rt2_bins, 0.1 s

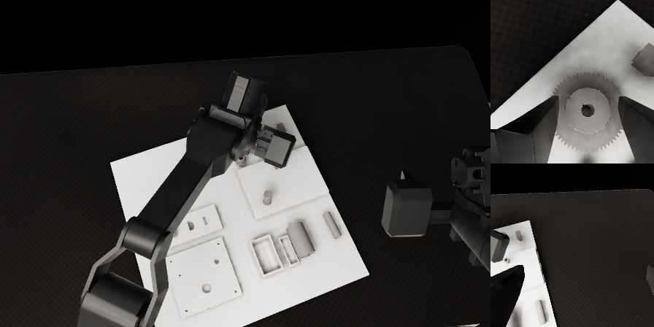R 348 -247 291, 78 1 -63, 0 -100 -1, 86. L 555 -19 38, 50 -24 -83, -43 -90 0, 43. Camera 152 4 779, 42 -1 -91, -3 -100 0

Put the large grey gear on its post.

0 128 128 128 128 128 128 0 128 128 126 128 128 128 125
